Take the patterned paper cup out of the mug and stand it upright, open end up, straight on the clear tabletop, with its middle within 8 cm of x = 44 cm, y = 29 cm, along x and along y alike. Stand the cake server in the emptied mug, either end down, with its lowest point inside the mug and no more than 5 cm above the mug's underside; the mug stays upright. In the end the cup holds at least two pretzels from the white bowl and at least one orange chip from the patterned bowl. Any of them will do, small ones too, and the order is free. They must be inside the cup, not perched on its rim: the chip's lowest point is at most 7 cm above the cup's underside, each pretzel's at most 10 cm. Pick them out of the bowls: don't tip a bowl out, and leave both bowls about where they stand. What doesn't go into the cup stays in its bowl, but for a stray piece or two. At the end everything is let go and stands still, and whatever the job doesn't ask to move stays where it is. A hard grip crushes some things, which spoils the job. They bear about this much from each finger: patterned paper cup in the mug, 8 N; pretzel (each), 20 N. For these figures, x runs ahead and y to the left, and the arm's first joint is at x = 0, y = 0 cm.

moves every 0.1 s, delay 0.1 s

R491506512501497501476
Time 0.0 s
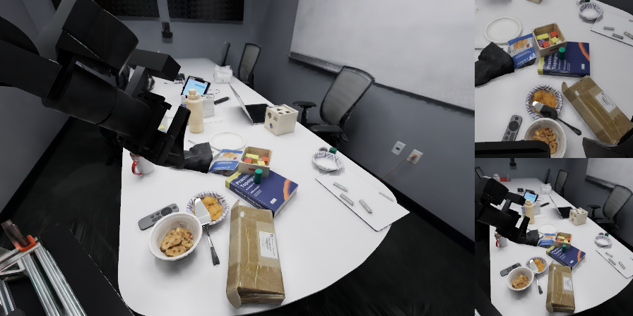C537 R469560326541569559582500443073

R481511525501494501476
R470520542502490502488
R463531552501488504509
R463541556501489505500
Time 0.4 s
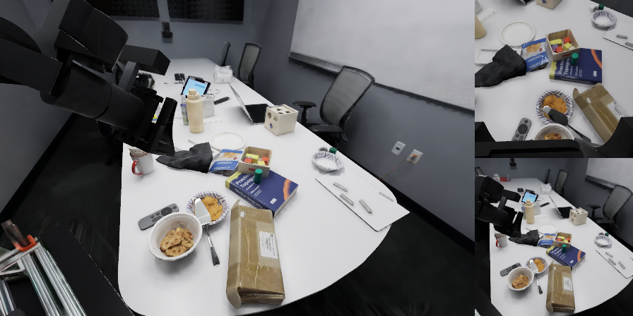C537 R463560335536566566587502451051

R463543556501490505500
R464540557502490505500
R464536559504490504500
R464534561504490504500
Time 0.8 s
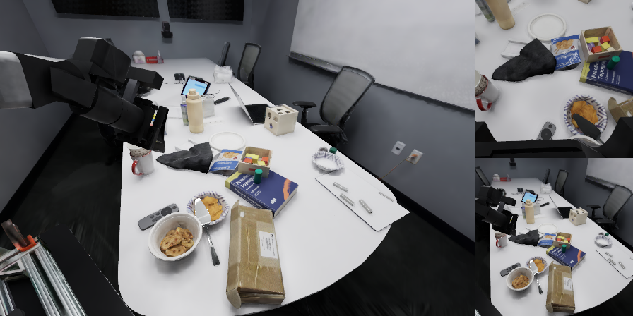C537 R450572353522568570593506465050

R462532563505489504500
R461528565506488505500
R459524567508487505500
R458522567508487505500
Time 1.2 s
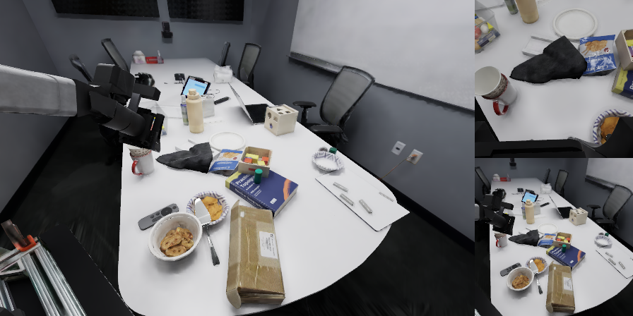C537 R438584372511568573597509477050

R457524566507486505500
R456526564506486505500
R456528561505486505500
R461527551504487505500
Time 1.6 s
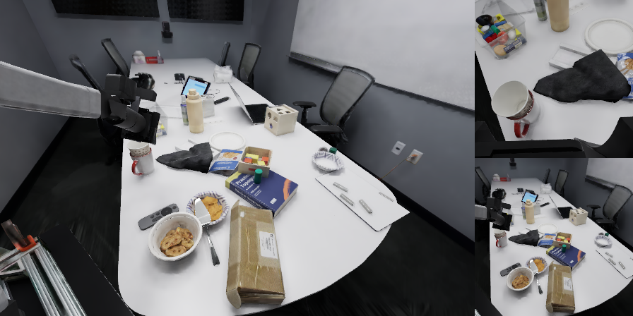C537 R425592393498563578599514492050

R465525543503488504500
R478518525501492503500
R488511512500495502500
R494508502499497501500
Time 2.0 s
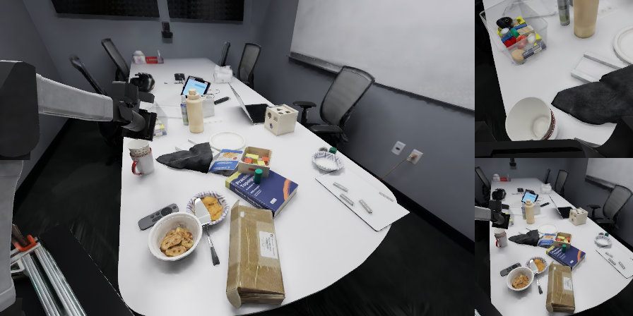C537 R416598406488560579598517502050

R497508501
R497509500
R497509500
R498509500
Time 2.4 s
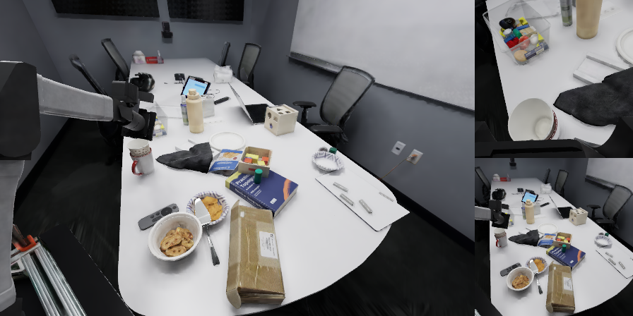C537 R415597407487559579598518503050

R499508500
R499506499
R499502500
R500500500
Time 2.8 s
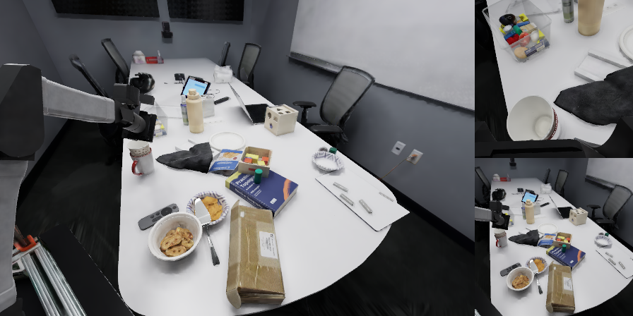C537 R415599407486560578598518504050

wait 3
R497504509
R493507518
R490512524
R489518521
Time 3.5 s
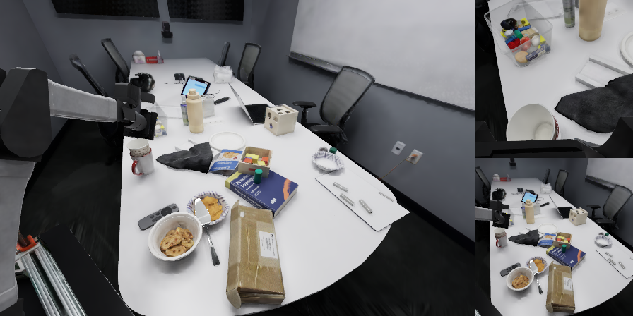C537 R414599412485558580598518505050

R492525514496501500500
R497527508495502500500
R501523502495503500500
R503520500496503500500
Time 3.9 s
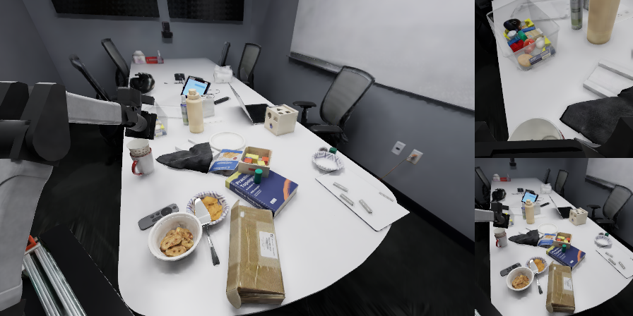C537 R411605419484558580598518507050

R503516500497503500500
R503514501498503500500
R502512502498503500500
R502511503499503500500
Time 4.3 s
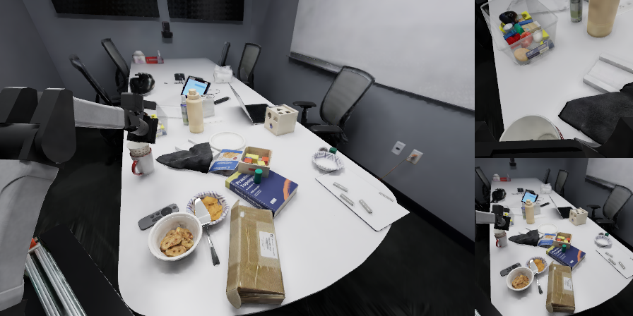C537 R411609419484560579598518507050

R502510504
R502510504
R502509504
R502506503
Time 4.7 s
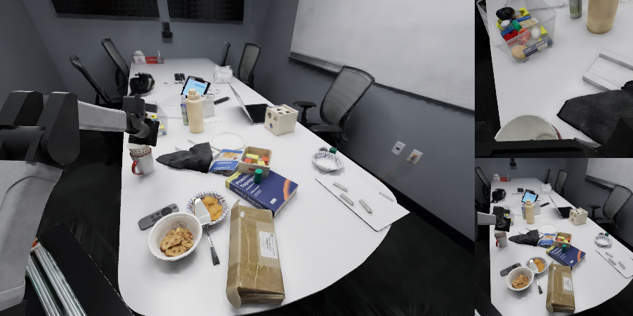C537 R411613419484560578598518506050

R501502502
R502500502
R502499502
R502500502
R501500502
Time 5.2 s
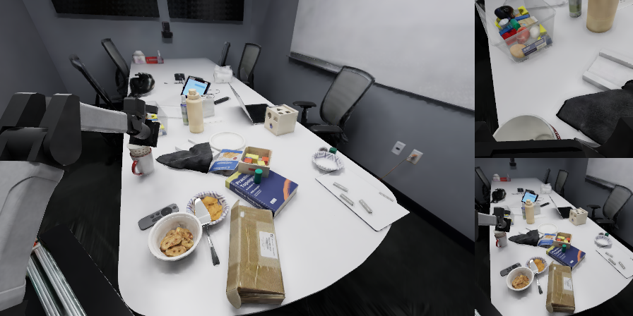C537 R411614420485560578598517506050

hold
hold
R500502499
R500502499
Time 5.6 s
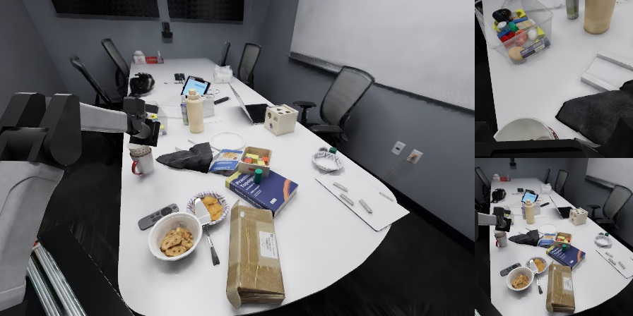C537 R411613420486560579598518504050

hold
hold
hold
R500501499499499500460
R500501499499499500460
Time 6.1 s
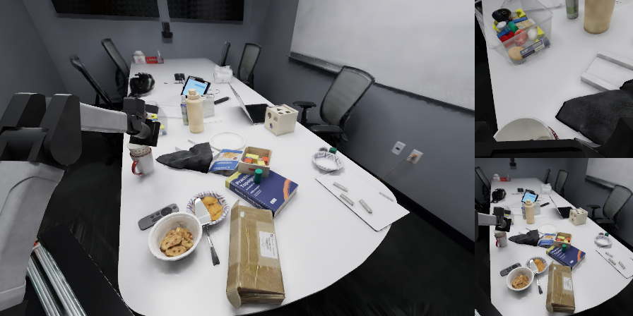C537 R411613420486560579598518504043

R500501499499500500470
R500500499499500500492
hold
hold
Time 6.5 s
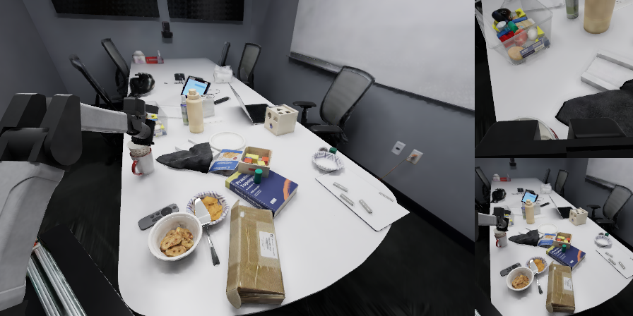C537 R411613420486560579598518504004

hold
R501502498
R501502499
R501501499
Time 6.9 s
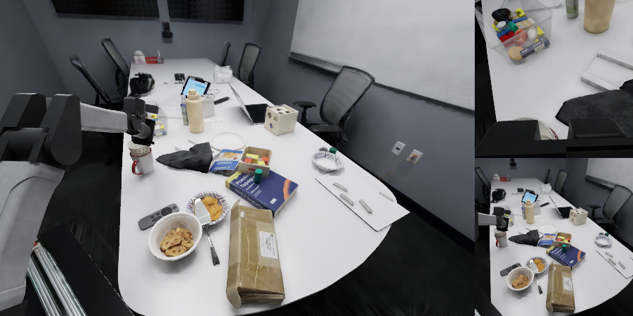C537 R411613420486560579598518504004

hold
hold
hold
R500484502501500500500
R500468503502500500500
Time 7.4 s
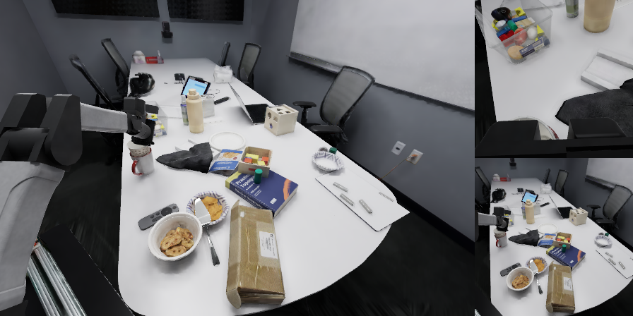C537 R411614420486561578598518504004

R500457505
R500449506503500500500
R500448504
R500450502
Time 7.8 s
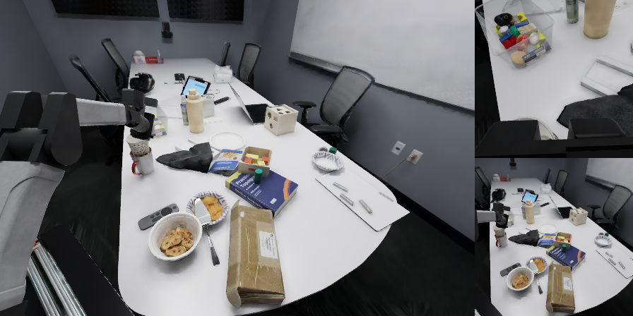C537 R411606422486561578598518504004

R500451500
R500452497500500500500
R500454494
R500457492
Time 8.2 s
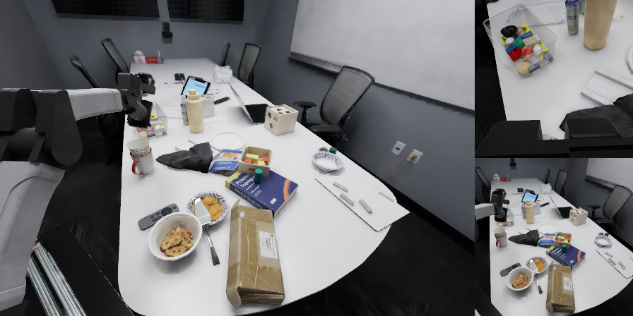C537 R411594424486559579598518504002

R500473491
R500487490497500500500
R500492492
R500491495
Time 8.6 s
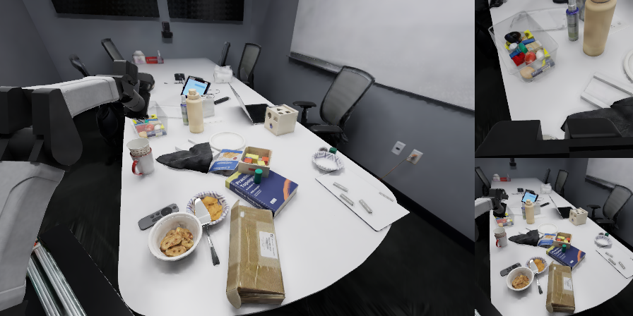C537 R411588423486560578598518504002

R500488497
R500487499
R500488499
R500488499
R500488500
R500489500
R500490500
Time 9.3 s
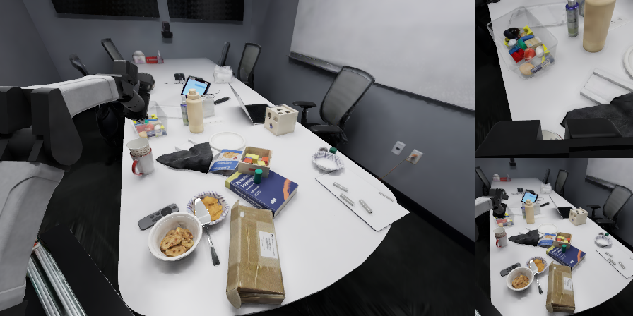C537 R411588422486562577598518503002

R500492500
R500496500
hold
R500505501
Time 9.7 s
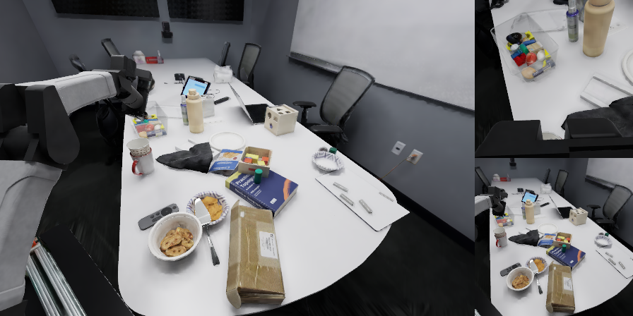C537 R411584422486560579598518504002

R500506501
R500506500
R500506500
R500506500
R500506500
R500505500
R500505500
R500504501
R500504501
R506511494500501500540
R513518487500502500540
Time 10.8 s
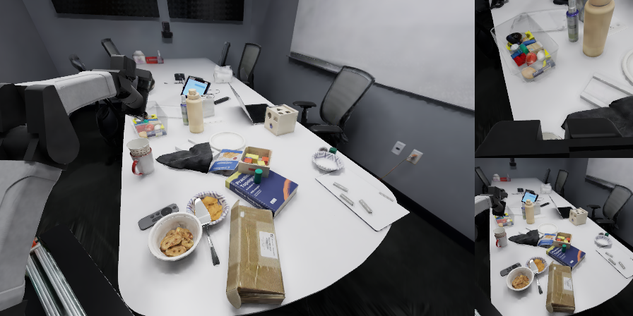C537 R411584422486560579598518504009

R515526476499501500534
R516516475504501500512
R514500482509500500500
R509489490513499500500
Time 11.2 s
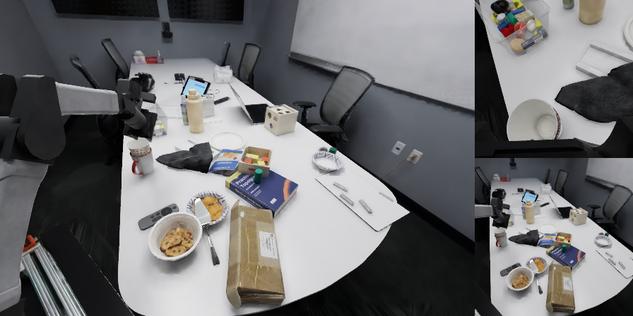C537 R414602409487569571598518500049

R504477505514499500500
R502473511513498500500
R502473513511498499500
R502477509508498499500
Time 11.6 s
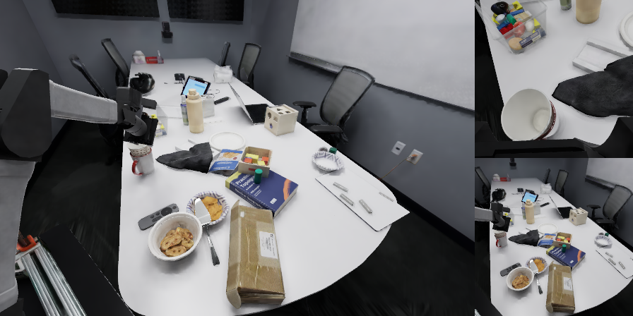C537 R415603406487565575598519501049

R502481505506499499500
R502483504504499499500
R503485503504499499500
R502489502
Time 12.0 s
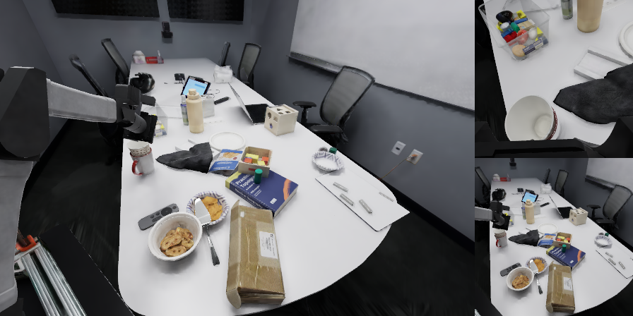C537 R415600408486562577598518503049

R502494502
hold
R500503499
R500503499
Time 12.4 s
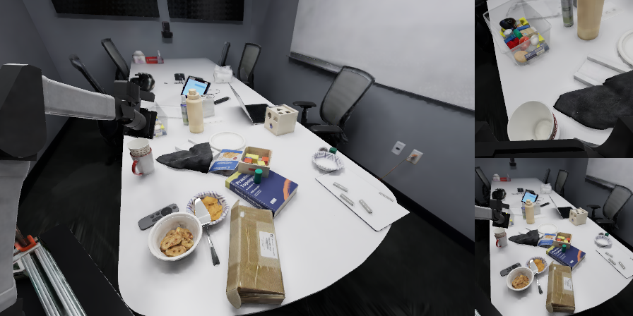C537 R416597408486560579598518504049

R500504499
R500503499
R500503499
R500503499
R500503499
R500503499
R500503499
R492508507
R484514515499498501500
R481519522
R481527524
R483535518496500500500
R487536513496500500500
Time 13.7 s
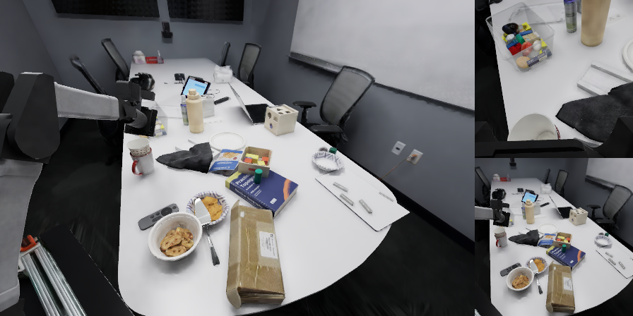C537 R413599415485557581598517506049

R493529507496501500500
R497524506497502501500
R498520507
R498518508
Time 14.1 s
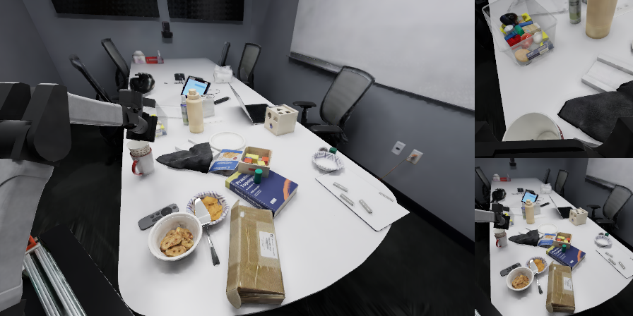C537 R411606417484560579598518506049

R498519508
R497519508
R497518508
R496516509
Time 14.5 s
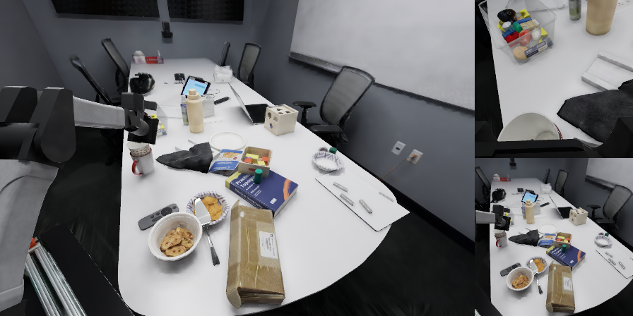C537 R411610418484561578598518506049

R497514509
R497511509
R497509508
R497508507
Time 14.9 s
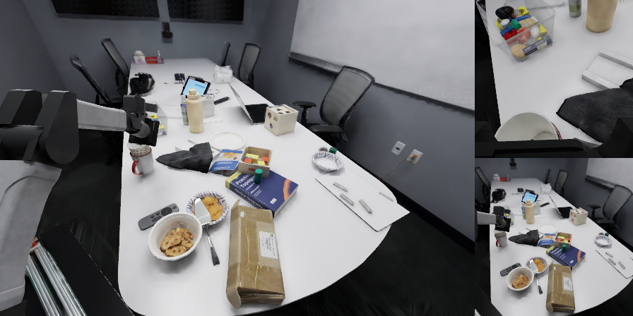C537 R411612418484561578598518506049

R497507507
R497508506
R497508506
R498508505
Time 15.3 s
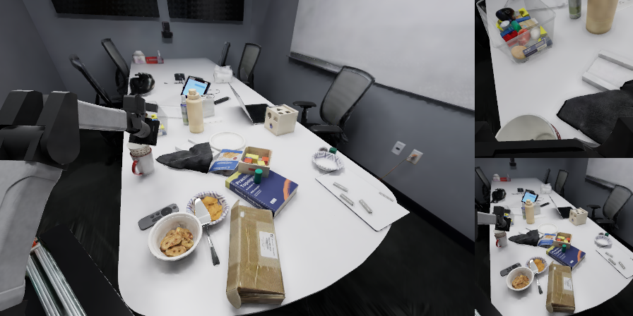C537 R411612419484560578598518506049

R498506502
R498502501
R498498501
R497498501
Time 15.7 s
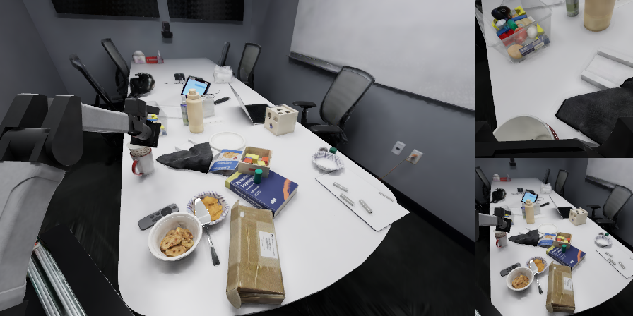C537 R412614420485561578598519504049

R498498500
R499498500
hold
hold
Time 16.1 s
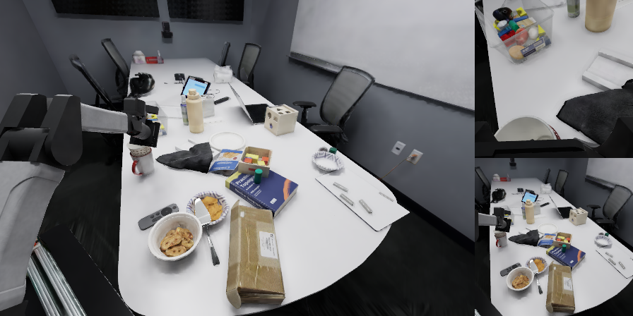C537 R411614420485560578598519504049

hold
R500499500500500499460
R500499500500500499460
R501499500500500500471
R500499500500500500492
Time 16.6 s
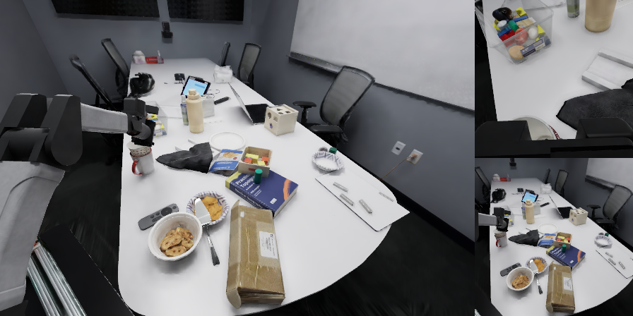C537 R411614420486560579598518504009

hold
hold
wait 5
R500484501
R500467503502500500500
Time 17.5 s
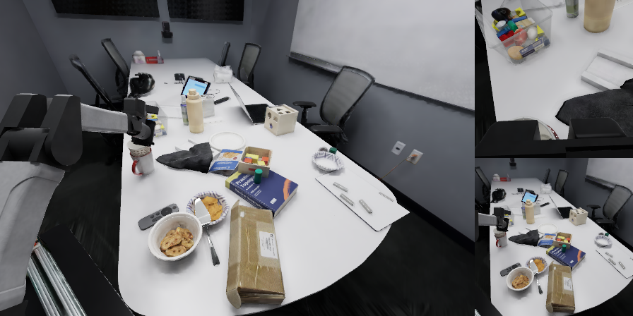C537 R411614420486560579598518504005

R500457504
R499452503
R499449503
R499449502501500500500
